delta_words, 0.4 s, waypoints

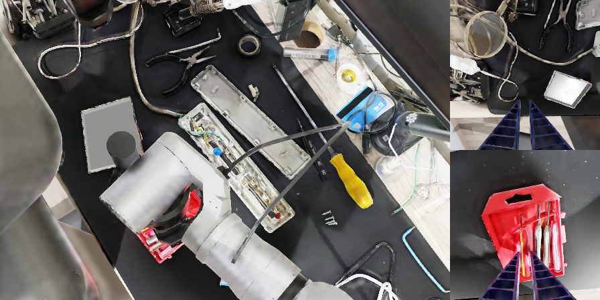R -106 933 116, -1 100 -1, 49 0 -87, 17. L -217 797 421, 0 100 0, 57 0 -82, 15. Camera 951, 0 97 25, 100 0 0

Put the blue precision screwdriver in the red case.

R right 2 up 9 tipaway 0 close 2 L right 0 close 1
